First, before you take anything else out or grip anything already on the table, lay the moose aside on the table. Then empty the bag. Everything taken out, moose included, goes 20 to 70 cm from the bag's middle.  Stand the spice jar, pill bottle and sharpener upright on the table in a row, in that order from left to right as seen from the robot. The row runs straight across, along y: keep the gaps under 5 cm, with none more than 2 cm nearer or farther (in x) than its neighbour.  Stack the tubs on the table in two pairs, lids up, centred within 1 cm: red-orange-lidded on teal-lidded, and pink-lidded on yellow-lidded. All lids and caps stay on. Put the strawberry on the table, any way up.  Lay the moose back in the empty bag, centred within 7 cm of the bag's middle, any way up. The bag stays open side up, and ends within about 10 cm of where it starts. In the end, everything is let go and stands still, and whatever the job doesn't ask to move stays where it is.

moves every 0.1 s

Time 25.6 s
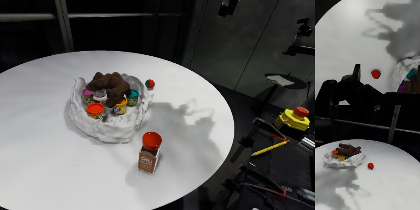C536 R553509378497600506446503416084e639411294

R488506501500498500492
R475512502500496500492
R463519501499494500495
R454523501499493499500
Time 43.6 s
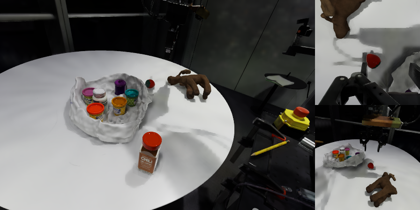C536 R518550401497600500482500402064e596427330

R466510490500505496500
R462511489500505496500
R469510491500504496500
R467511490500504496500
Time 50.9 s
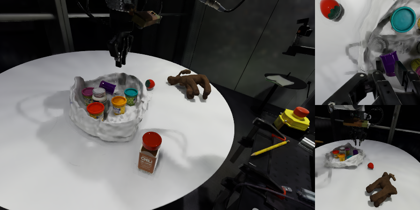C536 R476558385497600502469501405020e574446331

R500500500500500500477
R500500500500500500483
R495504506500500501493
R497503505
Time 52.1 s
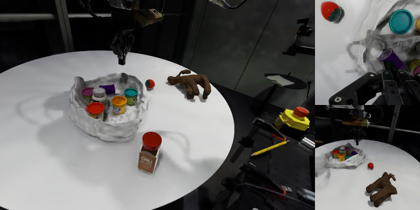C536 R476557385496600503468501405000e575444330

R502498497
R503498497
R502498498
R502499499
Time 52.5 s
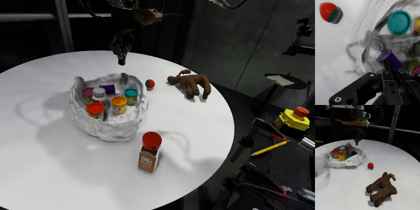C536 R476557384497600502468501405000e575444330

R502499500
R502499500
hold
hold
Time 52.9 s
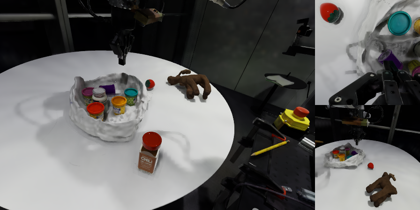C536 R477557384497600502469501405000e575444330

hold
hold
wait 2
R494505499502493501540
R487510499504487502540
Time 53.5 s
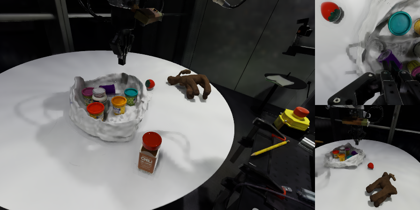C536 R477556384497600502472501404008e575444330

R482515497506482504540
R478521497507479506540
R477525497507477507540
R478527497508477507532
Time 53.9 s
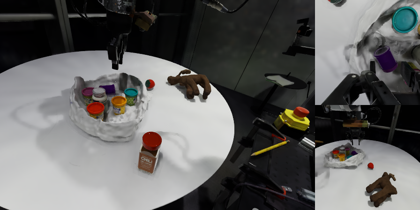C536 R472560382493600507492506400045e574445330

R477527497508477507523
R476527497507477507514
R481521499505484506500
R483521500505484506500
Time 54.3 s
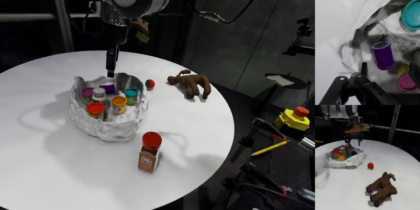C536 R467566380487599510513512402064e572448331

R484520501505484506500
R486518500505486506500
R487518500504486506500
R489517500504486506500
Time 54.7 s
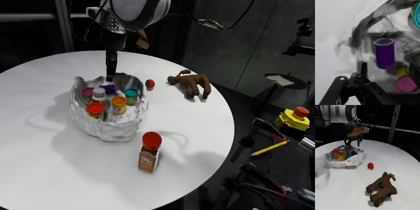C536 R465569380483598512527516405064e572449332

R490516500504486506500
R491514501504489505500
R494513499503493504500
R496513498502495504500
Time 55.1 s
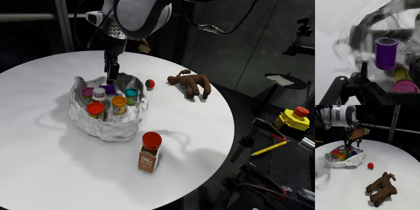C536 R464572380479597513536520409064e572451333

R497512497501496504500
R497510499501498504500
R497508500501499503500
R496507501501499503500
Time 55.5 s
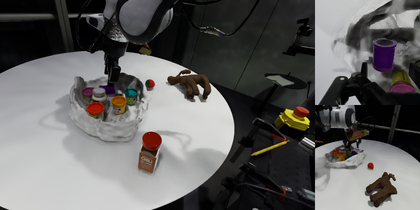C536 R465573379479597513538520410064e572451333

R495506501501499503500
R495506501501500503500
R495506501500500503500
R496506501
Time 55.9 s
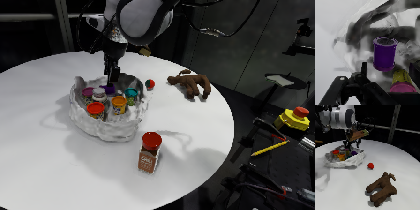C536 R464574379477596513538521410064e571451333

R497504501
R498502501
hold
hold
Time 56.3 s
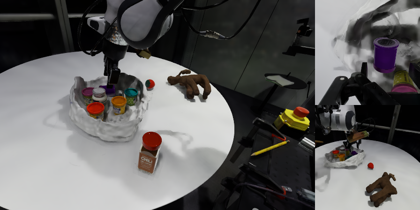C536 R464575379476596513538522410064e571452334

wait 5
R494509503500499500500
R488519506500498500500
R487528507
R487534507
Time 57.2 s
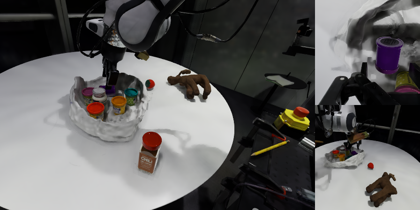C536 R462578380476596513539522411064e570455335

R489533505
R491528504
R493519503
R496511502
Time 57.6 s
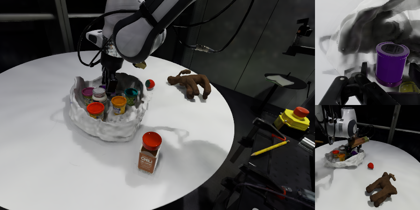C536 R461586380476596512539521410064e567461336

R497506501
R498504501
R498503501501499500460
R498503501501499500460
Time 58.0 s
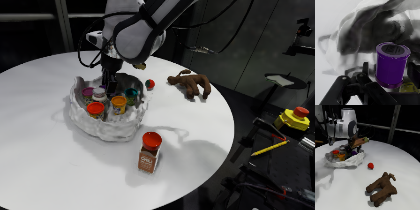C536 R461586380476596512539521411055e567462336

R498503501501499500460
R499503501501500500460
R499503501501500500460
R499503501501500500460
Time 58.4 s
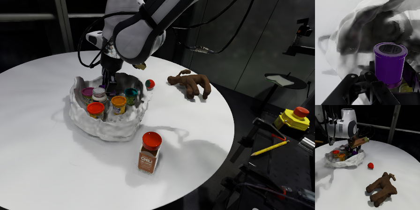C536 R461586380476596512540521411042e567462336

R499503501501500500460
R499503501
R499503501
R500503501
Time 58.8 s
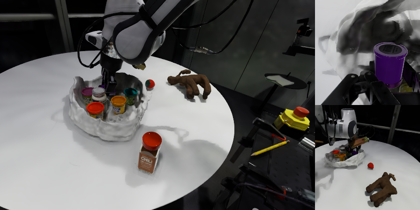C536 R460586381475596512540522411042e567462336

R500503500
R506490498
R511478495
R516455494500500500490
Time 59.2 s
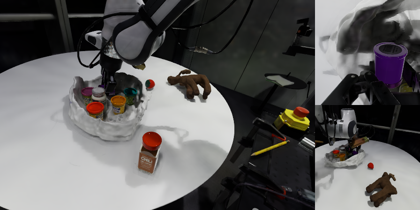C536 R460586381475596513540522411042e567461336

R520434492500499500490
R529420489498491498490
R530434488498492496490
R538436486496486494490
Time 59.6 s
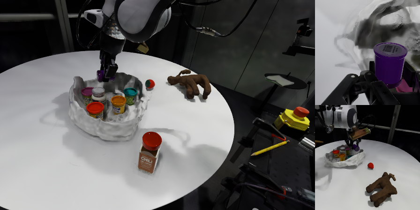C536 R461569381473595513545524414042e573451336

R547451484495481492490
R554460480494476492490
R562471479494476492490
R567480477494476493490
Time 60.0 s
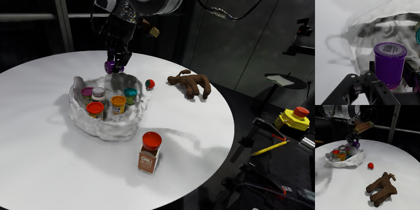C536 R470561380476597505562520424042e581443338

R564485475495479493490
R564490473495481493490
R564492472495482494490
R565494472496482494490
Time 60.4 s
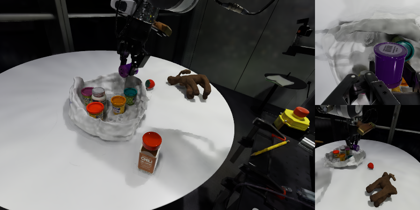C536 R484561377479598498576515437042e589437339

R567496473496483494490
R567497474497484495490
R567498474497485495490
R554495478497488496490
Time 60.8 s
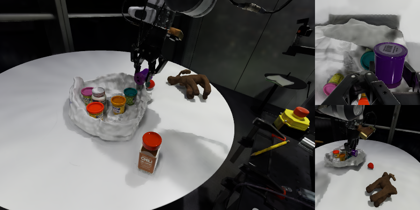C536 R498564373484598492585510448042e595432339

R553497478498489497490
R553499478498489497490
R558502477498488497490
R549499480499491498490
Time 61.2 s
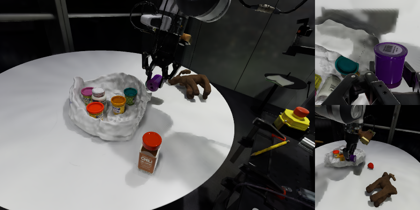C536 R510567370488599489590506457042e600430338

R549502481499490498490
R550504481499488498490
R553508480499487498490
R551513481498486497490
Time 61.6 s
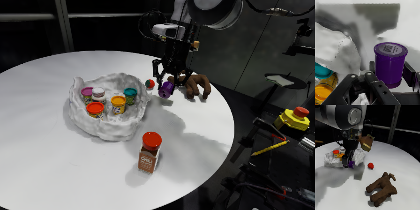C536 R521572367491599486594504467042e603428338

R546516483498486497490
R539515485499486497490
R527509489500490498490
R521510491500491499490
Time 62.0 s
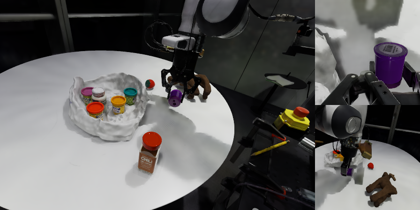C536 R529577364495598483597501477042e604429339

R517510493500492499490
R516511494500493499490
R516511495500494499490
R514507495500495499490
